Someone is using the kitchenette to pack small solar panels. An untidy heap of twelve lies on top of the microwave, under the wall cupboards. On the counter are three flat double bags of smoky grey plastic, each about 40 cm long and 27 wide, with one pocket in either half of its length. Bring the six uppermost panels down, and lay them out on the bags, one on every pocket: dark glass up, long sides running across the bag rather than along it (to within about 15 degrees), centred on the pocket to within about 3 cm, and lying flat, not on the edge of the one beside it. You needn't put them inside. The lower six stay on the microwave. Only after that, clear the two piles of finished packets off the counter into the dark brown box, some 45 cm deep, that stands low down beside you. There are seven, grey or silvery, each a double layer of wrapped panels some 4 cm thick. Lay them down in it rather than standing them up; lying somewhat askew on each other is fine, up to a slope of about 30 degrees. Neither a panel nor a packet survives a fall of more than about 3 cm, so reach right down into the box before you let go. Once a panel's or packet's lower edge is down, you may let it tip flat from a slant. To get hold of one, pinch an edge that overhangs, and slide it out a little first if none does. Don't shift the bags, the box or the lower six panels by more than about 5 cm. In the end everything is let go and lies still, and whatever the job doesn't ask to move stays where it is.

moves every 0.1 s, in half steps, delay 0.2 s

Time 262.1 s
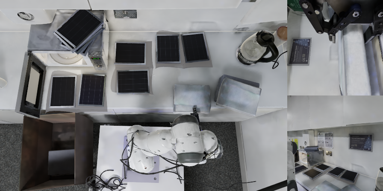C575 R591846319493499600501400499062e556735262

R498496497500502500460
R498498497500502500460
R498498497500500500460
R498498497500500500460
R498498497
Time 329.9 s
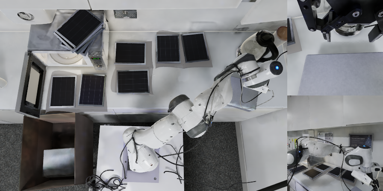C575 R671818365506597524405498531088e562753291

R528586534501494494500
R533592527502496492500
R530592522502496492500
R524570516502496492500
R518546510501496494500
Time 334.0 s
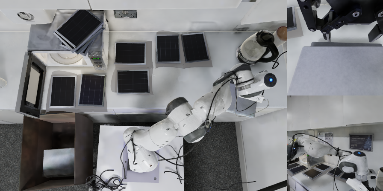C575 R668827352506597524404499528088e556743284

R469436400
R466436399
R465438402
R468440402
R468440402
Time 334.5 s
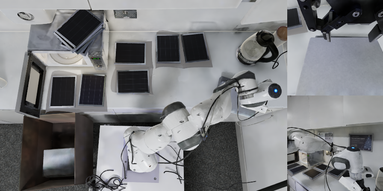C575 R664816334506597524404499528088e549733276

R471440403
R479458431
R488474458
R497492483
R503500493
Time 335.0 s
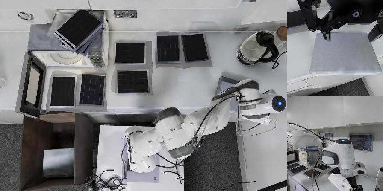C575 R658805319506597524404499528088e540726269

R509502495
R510500496
R512498497
R511498498
R510498501
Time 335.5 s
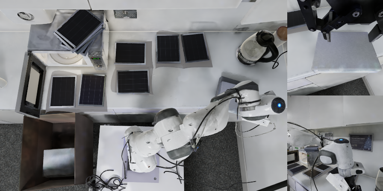C575 R657805317505597524404499527088e539725268

R509498504
R509498506
R507498507
R507498507
R508500505
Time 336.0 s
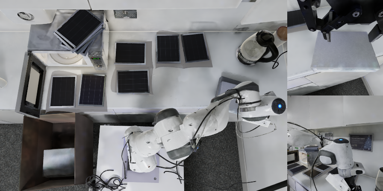C575 R657805316506597524404499526088e539725268

R507502503
R504502502
R504502502
hold
hold
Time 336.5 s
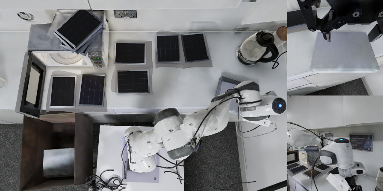C575 R658805317506597524404499527088e539725268

hold
R497502499503502501500e499498498
R491510496509510506500e498498497
R482522494516520514500e499498494
R472538489522532524500e498498489
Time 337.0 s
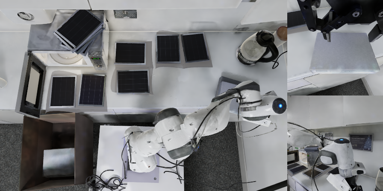C575 R659805317506597525404499527088e540726268

R458548486530544533500e498496485
R449554482538554542500e496494479
R447550479545562550500e494492475
R447544474548570555500e492492472
R451536474553574559500e491490470
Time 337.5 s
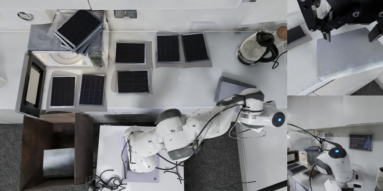C575 R656812317499590543414477546088e541726267

R457526472556578560500e488490470
R465518470556578560500e486490469
R473510465557576559500e486490469
R479502462555572555500e484488470
R484498458553566552500e482488471
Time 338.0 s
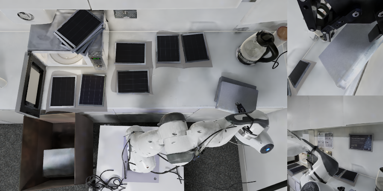C575 R653818312501568573456435561088e542726263

R485494457550560547500e480488475
R485492460544550541500e479488478
R483490466534540533500e478488480
R479490478526526526500e479488485
R473488491516514518500e478488488
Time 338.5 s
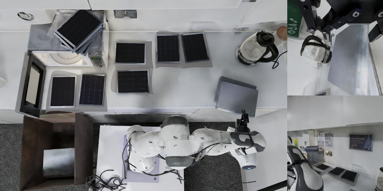C575 R657819304521545587498411546088e543726260

R469488500511506514500
R467488504509502511500
R467490504508502509500
R467490504505502509500
R472492501504500507500
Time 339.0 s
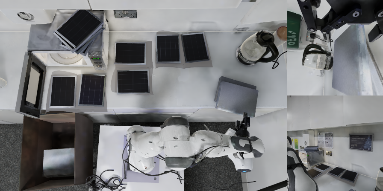C575 R658819302525540588507408540088e542726259

R479492501
R487496501
R494500501
R498504501
R502506499
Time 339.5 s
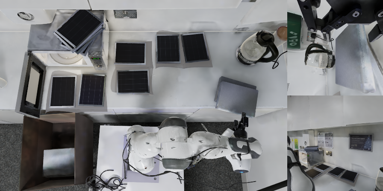C575 R654817302525538589510407537088e540724258

R502506499
R503506498
R503504498
R504504500
R504502500
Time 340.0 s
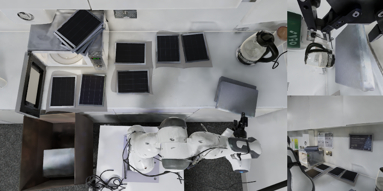C575 R653817302524538589510408537088e539724258

R504502500
R507502500
R507502500
R507502500
R506502501
R504502500
R503502501
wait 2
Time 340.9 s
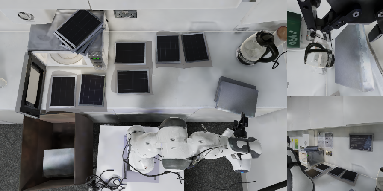C575 R654817302524539589510408537088e540724258

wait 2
R501522502514500496500
R501544502526500493500
R504564500538500489500
R508578497544502484500
R510582496546502483500
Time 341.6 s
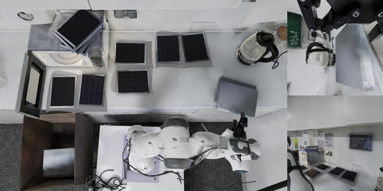C575 R653820303523533591510406532088e544726258

R515578498545504482500
R523560519536504482492
R531542539530504484492
R534520554518502487485
R532502560510502489491
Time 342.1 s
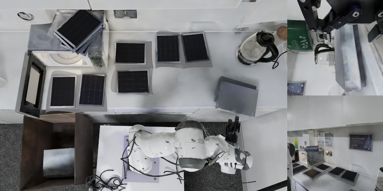C575 R653835303525507597506400506083e560738257

R530492557505504490493
R527490551501504490500
R524496542499506491500
R521502534497506492500
R518506522497508495500
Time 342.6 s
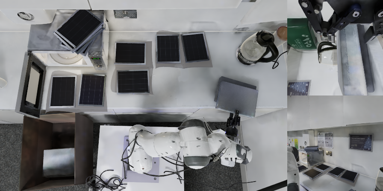C575 R656836314523499597503400498070e565743259

R515508509497508495500
R514508503497508495500
R513506502497508495500
R513506502497506495500
R513506502497506495500
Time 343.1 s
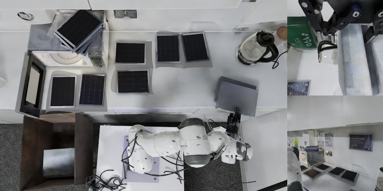C575 R657835317523499597502400498070e565744260

R508506502497506495460
R506504501498504497460
R501502502499502498460
R499502498499500498460
R498500497499500498460
